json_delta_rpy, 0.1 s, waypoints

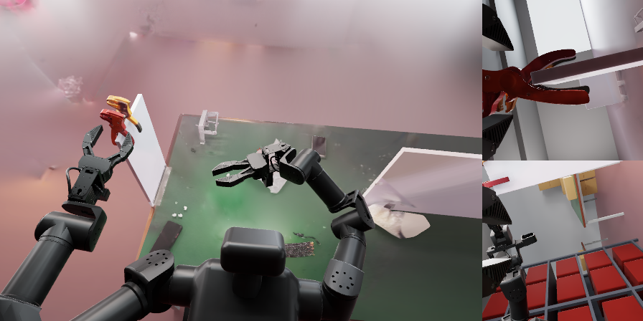R 359 125 401, -41 91 -1, -89 -40 24, 44. L 412 450 539, 100 -5 0, 5 97 23, 80. Camera -127 22 1222, 57 3 -82, 9 -100 3

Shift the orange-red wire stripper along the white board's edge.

{"right": {"position": {"x": -0.5, "y": -0.5, "z": 0.0}, "rotation": {"roll": 0.3, "pitch": -0.2, "yaw": 0.2}, "grip": 0.42}, "left": {"position": {"x": -58.5, "y": 2.9, "z": 20.0}, "rotation": {"roll": -0.1, "pitch": -0.6, "yaw": 0.3}, "grip": 0.75}}
